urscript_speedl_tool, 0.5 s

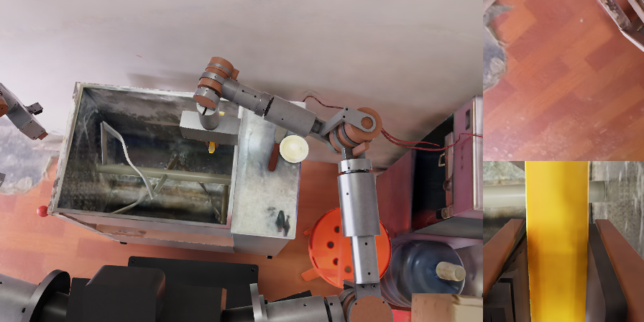R -77 1168 400, -1 100 0, 99 1 -15, 14. L -603 1235 472, 0 100 0, 68 0 -73, 72. Camera 1265, 0 96 28, 100 0 0

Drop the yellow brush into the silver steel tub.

speedl(in_tool([0.018, -0.030, 0.079, -0.03, 0.03, -0.02]), a=5) # right
rq_move(255) # right
speedl(in_tool([0.000, 0.000, 0.000, 0.00, 0.00, 0.00]), a=5) # left
rq_move(0) # left
